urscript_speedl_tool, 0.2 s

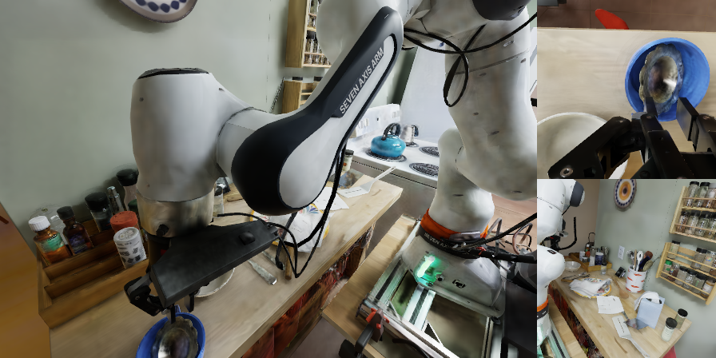R -127 349 209, -9 99 -10, -70 -14 -70, 26. Camera 473, 2 46 89, 100 -4 0

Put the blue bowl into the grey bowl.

speedl(in_tool([0.005, -0.046, 0.071, 0.00, 0.00, 0.00]), a=5)
rq_move(180)
